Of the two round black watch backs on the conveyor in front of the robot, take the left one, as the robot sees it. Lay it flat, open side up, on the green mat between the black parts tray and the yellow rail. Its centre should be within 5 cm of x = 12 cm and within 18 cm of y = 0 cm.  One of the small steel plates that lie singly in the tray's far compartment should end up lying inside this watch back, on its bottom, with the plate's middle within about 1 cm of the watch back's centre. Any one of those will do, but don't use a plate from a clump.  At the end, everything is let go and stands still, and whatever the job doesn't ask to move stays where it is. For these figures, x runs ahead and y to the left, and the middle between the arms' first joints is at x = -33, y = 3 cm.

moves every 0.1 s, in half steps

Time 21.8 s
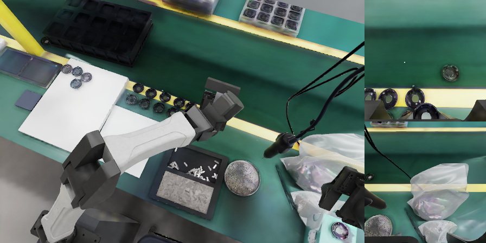C566 R594635262527566570593500464073 L530675329523568570594504465039

L512472443506482494490
L512478439506480494490
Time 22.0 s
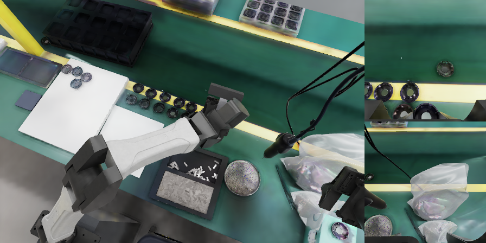C566 R594635262527566570593500464073 L531675326521567571595504468039

L509496446504482494490
L505510456504484494490
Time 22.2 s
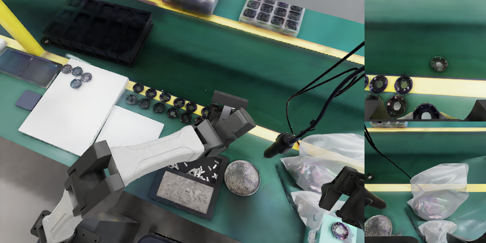C566 R594635262527566570593500464073 L534676320520567572595503470039

L496520474504484496490
L487526491504486498490
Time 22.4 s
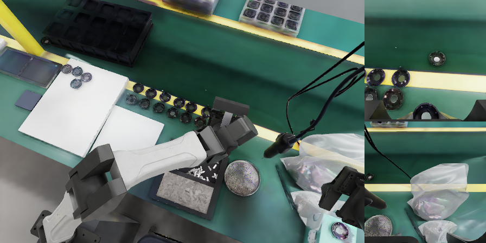C566 R594635262527566570593500464073 L534677318519567572596504472039

L490524501504488498490
L492526504504492496490
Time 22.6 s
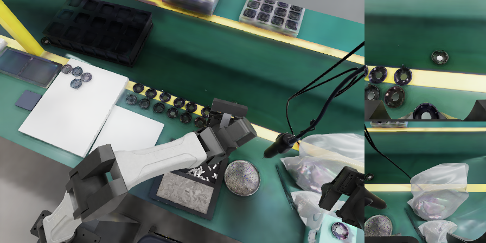C566 R594635262527566570593500464073 L533679318517567572596504474039

L498522504504494496490
L498524504504494496490
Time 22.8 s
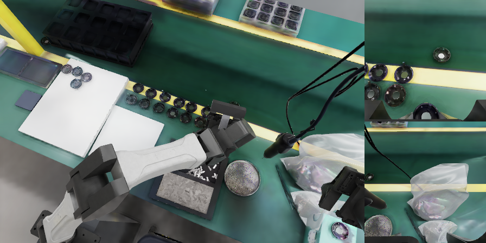C566 R594635262527566570593500464073 L532681317516567572596505474039

L502520506504496494490
L504518504504496494490
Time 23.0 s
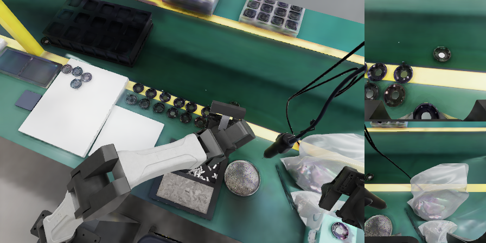C566 R594635262527566570593500464073 L532682317516567572596505474039

L502520504504496494490
L504518504504496494490
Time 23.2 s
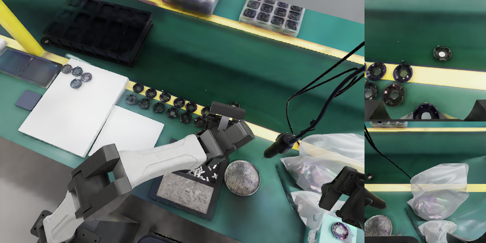C566 R594635262527566570593500464073 L532683317516567572596505474039

L502516504504496494490
L502512504504496494490
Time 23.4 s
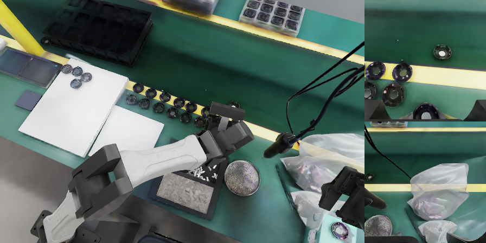C566 R594635262527566570593500464073 L532683317516567572596504474039

L502508504504496494490
L504506504504496494490
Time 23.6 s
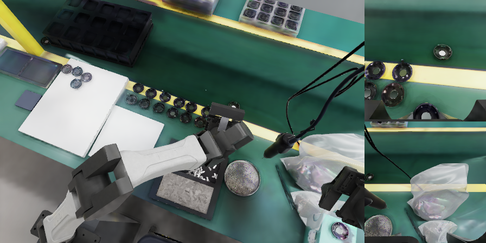C566 R594635262527566570593500464073 L532684317516567573596504474039

L502506504504496496490
L502506504504496496490
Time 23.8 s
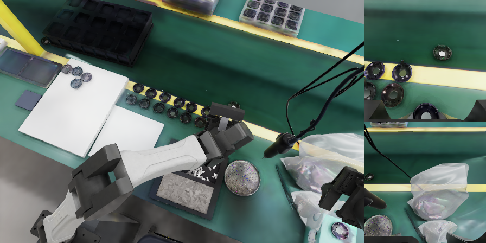C566 R594635262527566570593500464073 L533684318517566573597504475039

L502504504
L502504502
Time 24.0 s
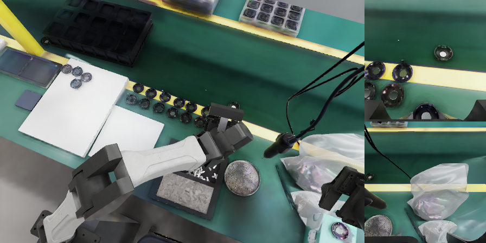C566 R594635262527566570593500464073 L533684318516566574597503476039

hold
hold
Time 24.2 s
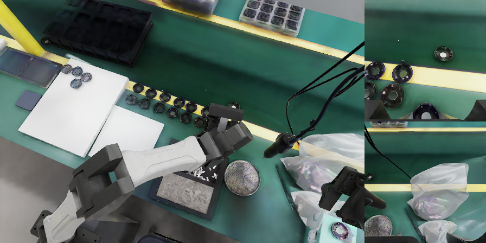C566 R594635262527566570593500464073 L533684318516565574597503476039

hold
hold
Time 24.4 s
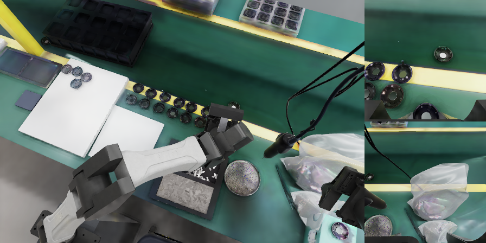C566 R594635262527566570593500464073 L533684318516565574597503476039

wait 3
L498506500
L498512500
L498514500
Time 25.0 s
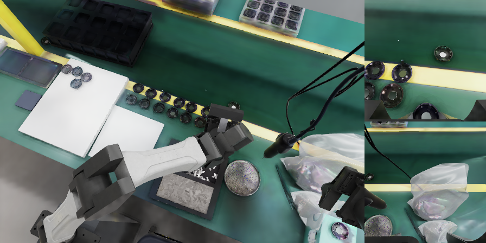C566 R594635262527566570593500464073 L533685318516565574597503476039

L500514500
L500508500500500500524
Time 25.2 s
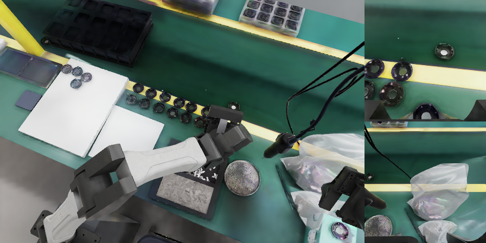C566 R594635262527566570593500464073 L532686318516565574597504476041

L502502500500500498524
L502500500500500498519
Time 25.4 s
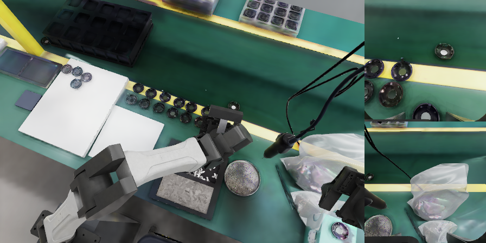C566 R594635262527566570593500464073 L533687318516565574597504476064

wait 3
L502484502
L500470500
L498448498494496500500
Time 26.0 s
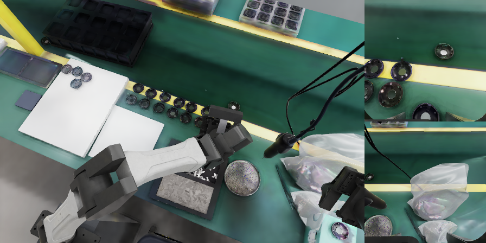C566 R594635262527566570593500464073 L533687318516565574597503476063

L496426496490490497500
L487418487480480495500
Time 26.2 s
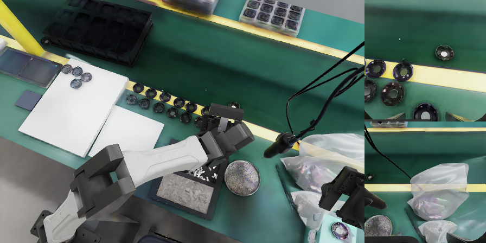C566 R594635262527566570593500464073 L533683318515566573598502479063

L473424476470472492500
L454448461462468494492
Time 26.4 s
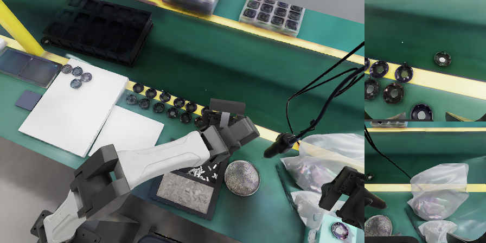C566 R594635262527566570593500464073 L534678317513569571599497485060

L441466452454466497492
L437474448452464497491
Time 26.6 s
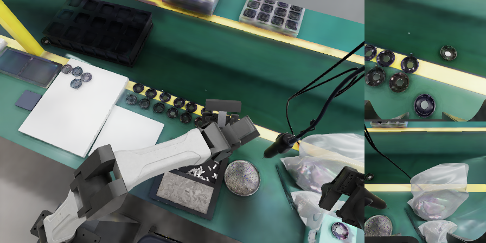C566 R594635262527566570593500464073 L531677313508575565600496493053

L437470452452460493500
L441472456454458491489
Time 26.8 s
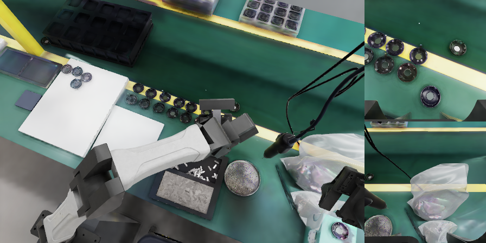C566 R594635262527566570593500464073 L528677310503581558600494503045

L441476456454458491500
L447470457455460489489
